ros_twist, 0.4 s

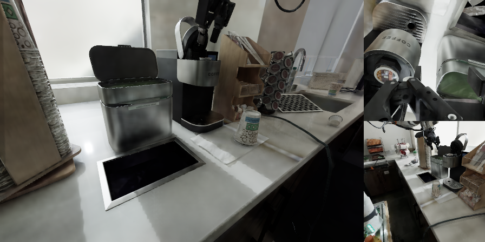R 624 150 349, 35 -1 -94, -26 96 -11, 66. Camera 265 487 313, 74 -53 -42, -57 -82 3

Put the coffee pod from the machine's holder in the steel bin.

twist: {linear: {x: 0.074, y: -0.100, z: 0.036}, angular: {x: 0.11, y: -0.07, z: -0.31}}
gripper: {position: 0.066}
